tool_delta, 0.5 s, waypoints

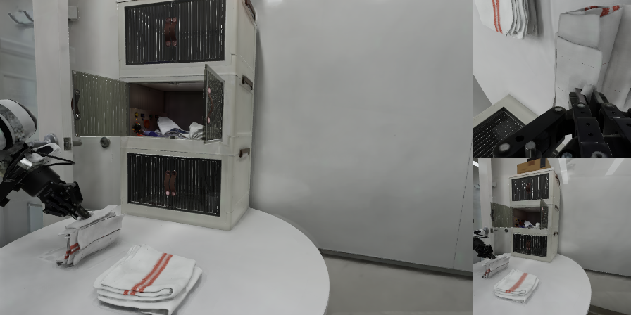R -402 246 604, 68 71 16, -73 65 20, 10. Camera 351, 0 11 99, 100 -4 0

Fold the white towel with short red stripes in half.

R511511528499500500490
